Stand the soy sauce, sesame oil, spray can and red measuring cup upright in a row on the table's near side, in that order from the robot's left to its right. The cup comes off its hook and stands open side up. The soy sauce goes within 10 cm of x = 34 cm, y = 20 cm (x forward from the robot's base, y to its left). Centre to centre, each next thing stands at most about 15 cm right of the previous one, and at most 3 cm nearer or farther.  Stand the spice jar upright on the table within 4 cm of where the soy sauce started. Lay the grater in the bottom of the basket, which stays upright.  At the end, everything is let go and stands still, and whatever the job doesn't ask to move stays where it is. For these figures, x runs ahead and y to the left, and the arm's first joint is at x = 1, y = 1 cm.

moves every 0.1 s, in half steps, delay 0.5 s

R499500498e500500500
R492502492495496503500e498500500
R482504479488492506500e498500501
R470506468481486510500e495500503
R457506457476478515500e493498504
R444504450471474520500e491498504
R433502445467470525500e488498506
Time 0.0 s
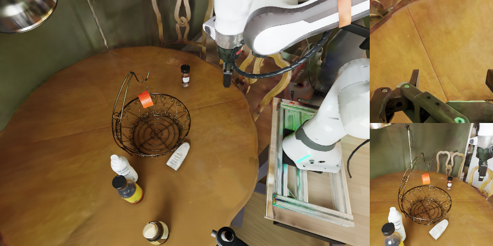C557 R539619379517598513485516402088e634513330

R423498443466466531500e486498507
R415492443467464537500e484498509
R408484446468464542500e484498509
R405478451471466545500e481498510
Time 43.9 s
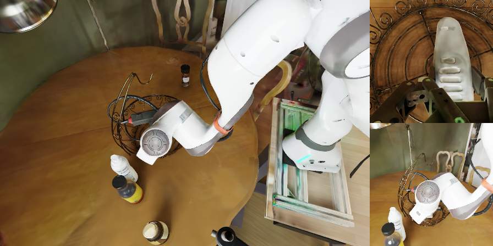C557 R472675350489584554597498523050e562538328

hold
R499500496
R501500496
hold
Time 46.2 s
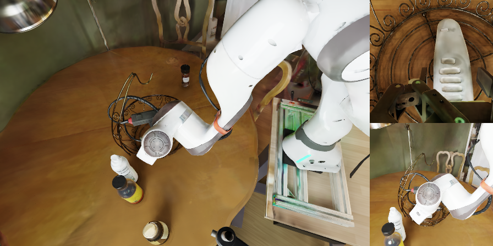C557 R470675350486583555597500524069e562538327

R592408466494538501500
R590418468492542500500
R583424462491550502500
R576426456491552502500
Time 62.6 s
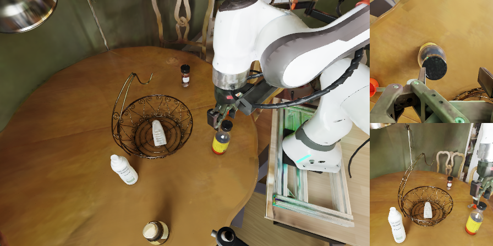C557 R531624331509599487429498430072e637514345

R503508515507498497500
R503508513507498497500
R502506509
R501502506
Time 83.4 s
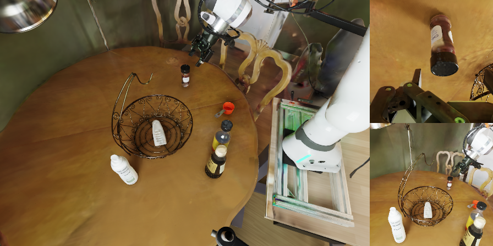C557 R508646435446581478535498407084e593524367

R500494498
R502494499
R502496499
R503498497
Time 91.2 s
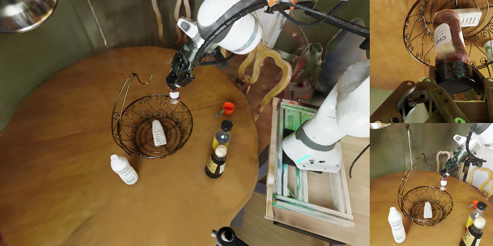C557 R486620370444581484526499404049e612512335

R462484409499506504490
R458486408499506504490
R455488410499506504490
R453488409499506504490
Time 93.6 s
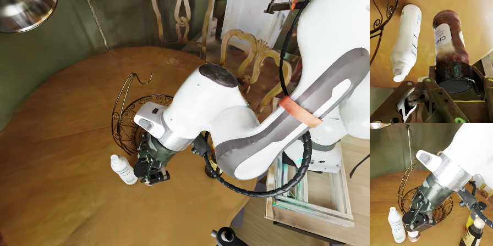C557 R468627290449583478542502409049e594517331

R492534412493490504490
R492534412492490506490
R492536412492488506490
R491536416490488506490
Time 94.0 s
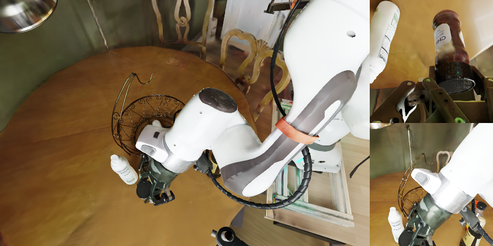C557 R471634278451583473550502413049e587519331

R485520433493492504490
R478518444493494504490
R474514451494496507490
R476514453494496507490
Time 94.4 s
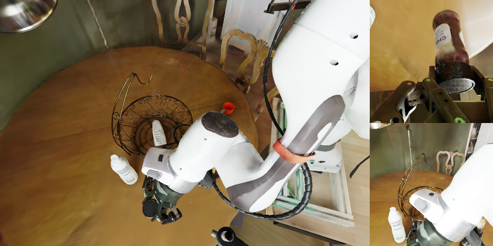C557 R475643268454583470557502418049e581523328

R475512457494496507490
R473508465494496507490
R469504472494498507490
R468500478494500507490
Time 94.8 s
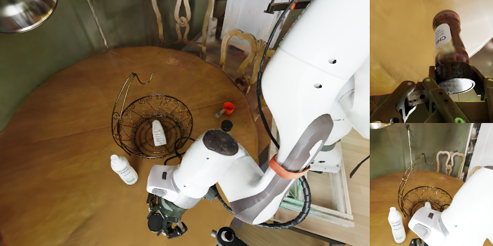C557 R478650260456583466561500420049e576526326

R468500478494500507490
R470498479494500507490
R471498477494500507490
R471494477496500507490
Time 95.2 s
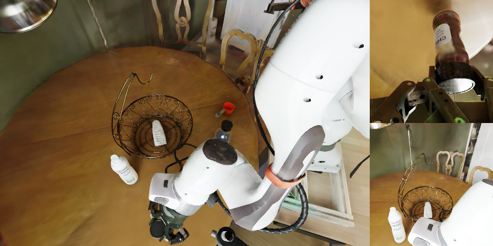C557 R479655257457583465562500422049e572529324

R472494477496500507490
R474494480497500505490
R476494480495500505490
R475494482495500505490
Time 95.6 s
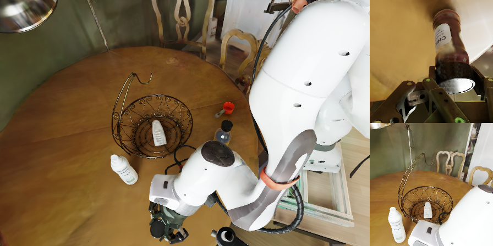C557 R478658257457583465562499422049e570531324

R477494482495500505490
R477494482495500505490
R479494483
R485494486
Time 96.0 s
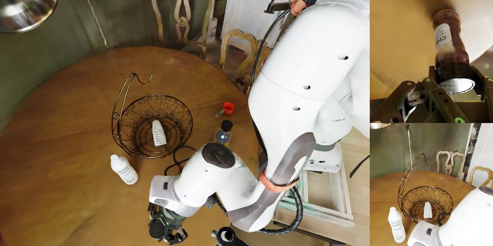C557 R478658257456583465563501422049e570531323

R492494490
R497494493
R503494497
R504494499
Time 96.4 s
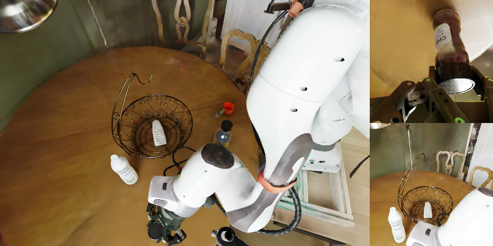C557 R476658256455582464563501422049e569532323

R504494499
R504494501
R501494502
R501494504
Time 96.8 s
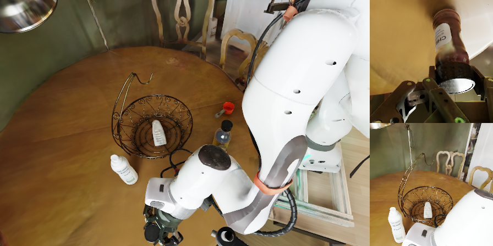C557 R474658255454581463563501422049e567533323

R501494504
R501494504
R503496503
R503496503
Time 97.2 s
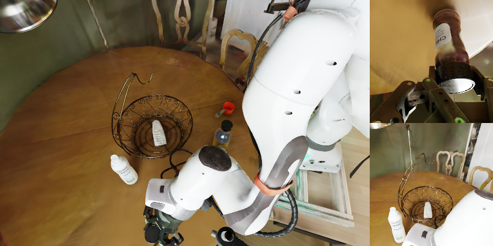C557 R474658254454581463563500422049e567533322

R503496503
R503496503
R503498503
R503500503
R505500503
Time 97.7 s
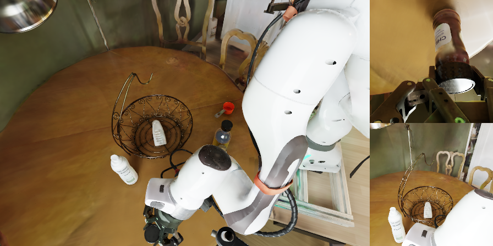C557 R474658254454581463563500422049e567533323

R504500501
hold
hold
hold
hold
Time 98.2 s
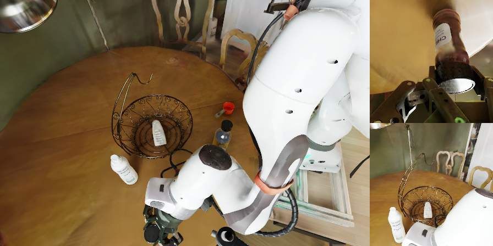C557 R474657255454581463563500422049e568533323

R500506500
R500508500
R500508500500500498532
R498508500500500498532
R498506500500500498532
R498506500500500498524
R498482500500500498515
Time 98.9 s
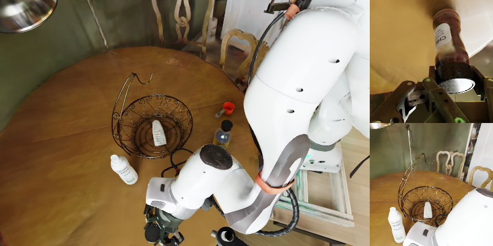C557 R475657255454581463563500422049e568533323

R498458500500500498507
R509428523501508496505
R522406548501518494505
R539402581504528491500
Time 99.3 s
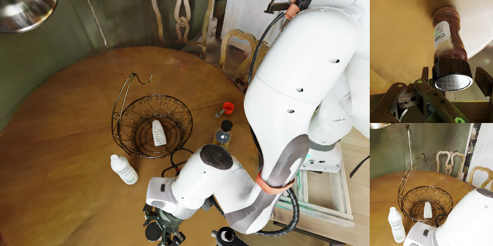C557 R475657255454581463563500422069e568533323

R556404601505534489500
R562410613503540488500
R561414619503544488500
R549418616503548486500
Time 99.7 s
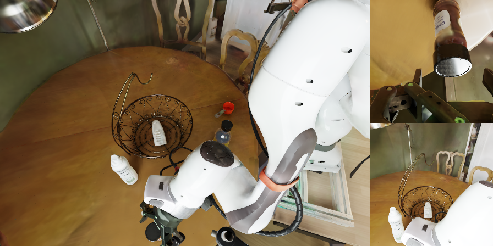C557 R474651255453580463561500421084e572530324

R536422611501550486500
R513430602501552486500
R495438593501554488500
R477448583501554488500
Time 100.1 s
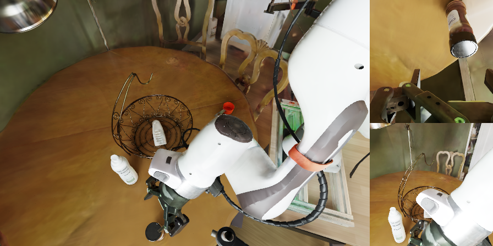C557 R478637268450582472547498412086e588520326

R458454574501554488500
R445462561499552485500
R437468549497552485500
R434478538497552485500
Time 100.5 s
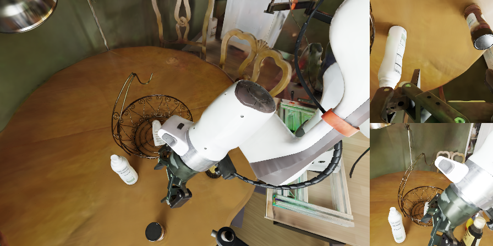C557 R482625284450585485524497403086e604514329

R429488531495552486500
R427500524495552486500
R424506519493550484500
R423514515493550484500
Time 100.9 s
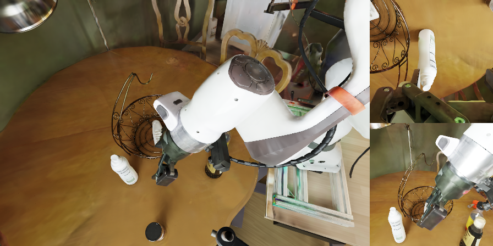C557 R479617297453588499496497400086e609513330

R420516508493552484500
R421522502493552486500
R425526497491552486500
R429530490491552486500
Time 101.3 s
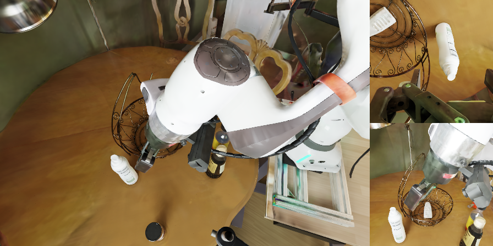C557 R472613304459591510468496405086e604514330

R432532484491550486500
R436536477489550485500
R438538473489550485500
R441540472487552485500
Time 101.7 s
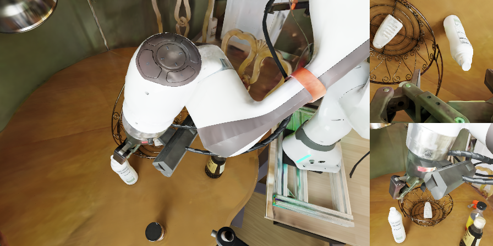C557 R465613308468593517444496417086e594517330

R444542468487552485500
R449542465487548487500
R453540464486544489500
R459538466488536489500
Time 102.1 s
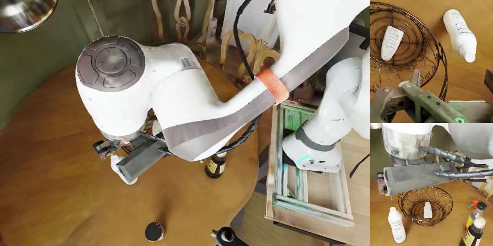C557 R458615309478595520424496435086e583521330

R468532470490524491500
R472530471492520492500
R476528470492520492500
R478528470492522492500
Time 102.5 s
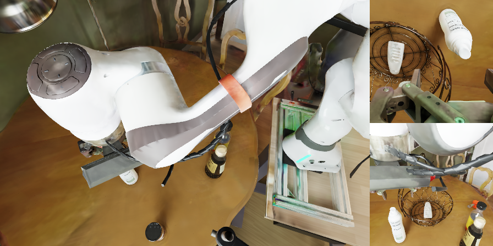C557 R453618308487597520410497457086e574527329

R479530468490522491500
R480530471492518492500
R484526474494512492500
R487524476496506493500
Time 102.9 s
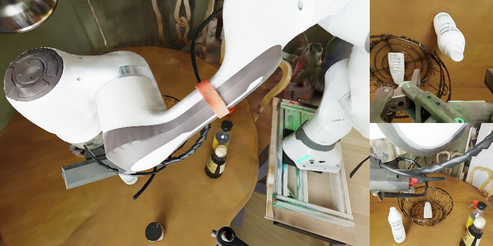C557 R449620306492598518404497471086e568532328

R491522477495502495500
R493520478497500495500
R495520478497500495500
R494518482
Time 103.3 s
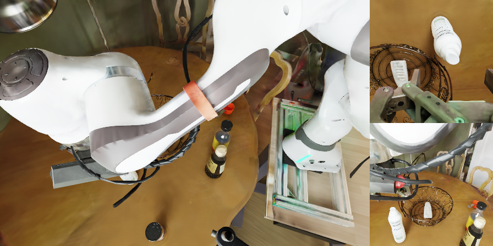C557 R447621305495599516402498481086e565535328

R494512488
R495506495
hold
R499496504
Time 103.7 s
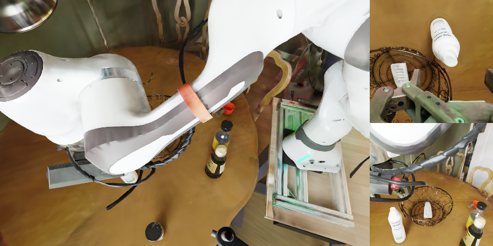C557 R447622304496599515401499483086e563536327

R501496502
R503498503
R504498501
R504500501
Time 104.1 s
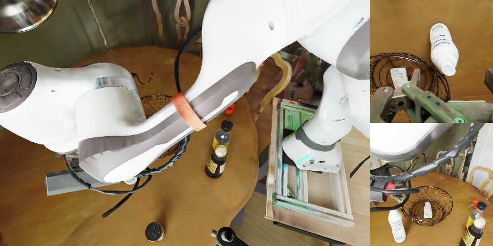C557 R446625302498599514401500484086e562538326

R504500501
R504500501
R504500501
R504500501
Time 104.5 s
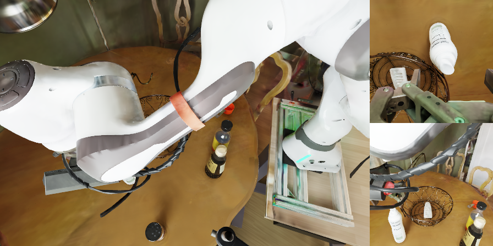C557 R445624302498599514401500484086e561539326

R504500501
R504500501
R503500503
R503500503
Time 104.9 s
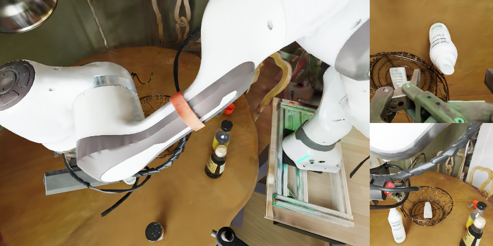C557 R446624302498599514401500483086e561539326

R504498501
R503498503
R501498502
R501498502
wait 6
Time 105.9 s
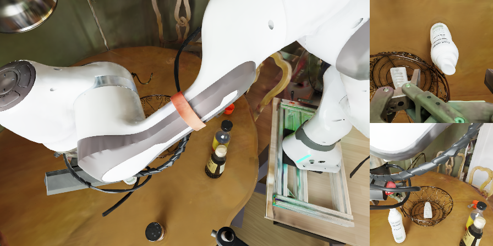C557 R446624302498599514402500483086e562538326

hold
R498516500
R498534501
R495556505
R492572508
R490560506
R489560504
R487554501
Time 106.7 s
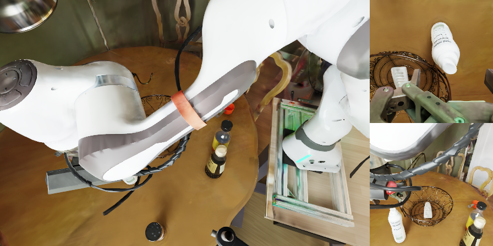C557 R446625302498599514401501483086e562538326

R487550501
R485544501
R485540501
R485534501
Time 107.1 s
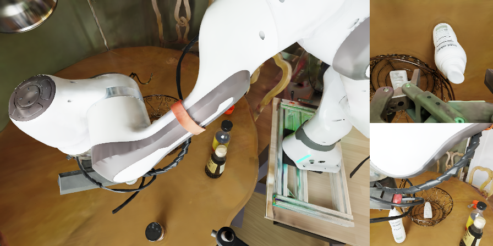C557 R447633304499599514402501483086e561539326

R486532499
R486530499
R486530499
R486530499
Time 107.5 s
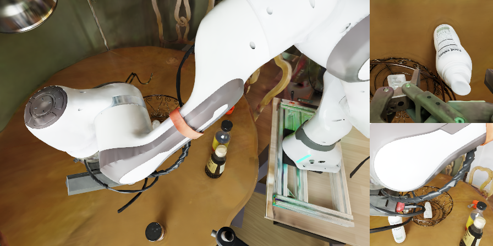C557 R447639305499599514402501482086e560540326

R486524499
R484518496
R484514496
R484512496
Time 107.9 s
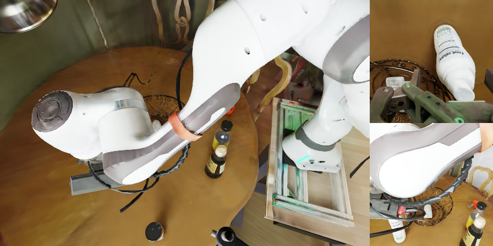C557 R447642305499599514402501482086e559541326

R484510496501500502460
R484510496501500502460
R486510497501500502460
R488506497501500502460
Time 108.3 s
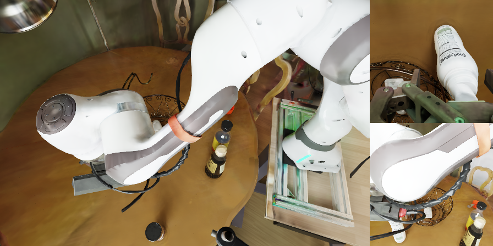C557 R447644305499599513402501482086e559541326

R488502499502500500460
R492500500502502500460
R496500499502502500460
R498500500502502500460
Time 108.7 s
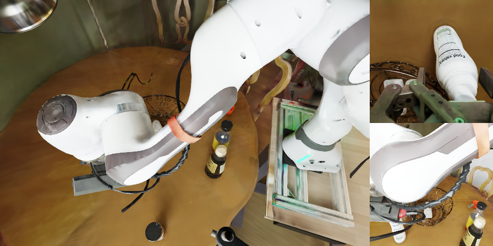C557 R447645305499599513402501482069e558542326

R502500499502502499460
hold
hold
hold
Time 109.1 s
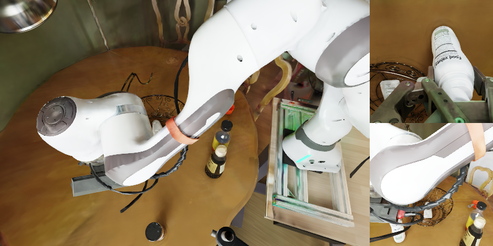C557 R445646305498599513402500482051e558543326

hold
hold
hold
R504500501
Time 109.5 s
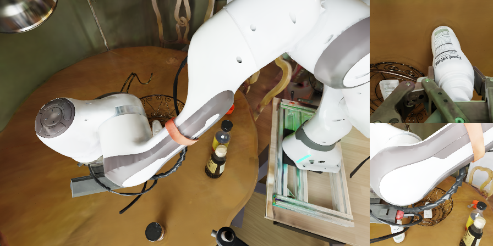C557 R445646305497599514402500482051e557543326

R504500501
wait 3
R502478500
R502456500
R512414491498502501490
R521376482497506503490
R541346473497510503490
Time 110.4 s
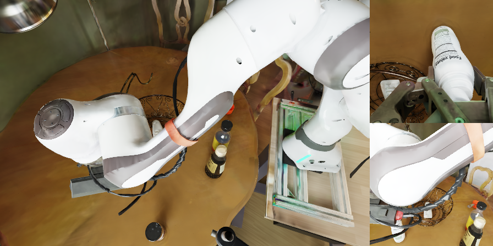C557 R445646305498599514401500483051e557543326

R557332466497514503490
R580342484498516501490
R596360504498518501490
R602396530498516501490
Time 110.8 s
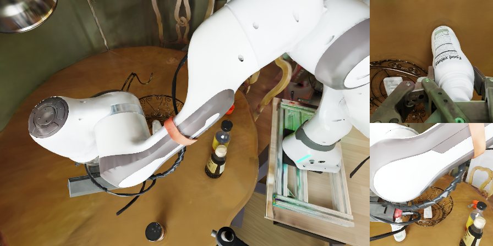C557 R446642305499599515401502484051e558542325

R604424547497514503490
R581456539497510503490
R580468543495508503490
R580474545495508503490
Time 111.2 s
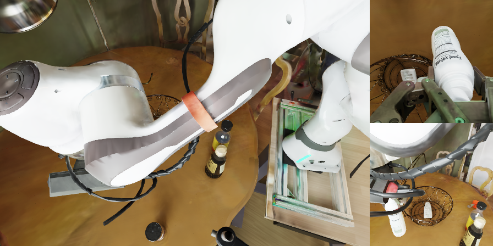C557 R452620301500599515400502490051e566534325

R582474554495508503490
R585472559495508505490
R586472561494508507490
R588474562494508509490
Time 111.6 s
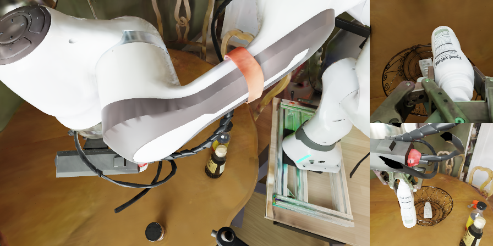C557 R463609306501599516400502497051e577525327

R589480560496506509490
R589484560496506509490
R587488559496504509490
R584492561494504509490
